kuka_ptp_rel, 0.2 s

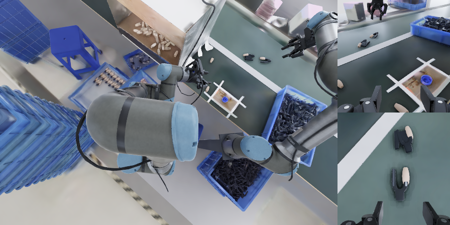R joints -123 -136 -61 -85 112 -116, 595 -732 100, 8 43 -90, 98 -18 0, 60. L joints -101 -107 -132 -2 34 56, 405 -142 166, 8 -88 -47, -99 -10 1, 60. Camera 70 153 854, 21 -7 -98, -9 -99 5

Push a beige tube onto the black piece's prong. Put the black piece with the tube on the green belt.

END
